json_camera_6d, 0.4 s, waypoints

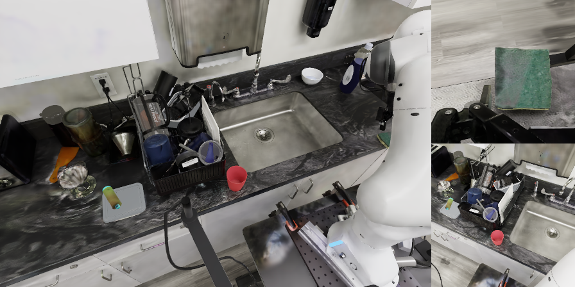R 781 -64 1007, 9 93 35, -98 14 -11, 88. Camera 810, 0 -63 -78
{"arm": {"position": [0.781, -0.064, 1.007], "rotation": [0.149, 0.335, -0.930, -0.984, 0.139, -0.108], "gripper": 0.088}}

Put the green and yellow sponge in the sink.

{"arm": {"position": [0.790, -0.016, 1.032], "rotation": [0.159, 0.322, -0.933, -0.982, 0.150, -0.115], "gripper": 0.088}}
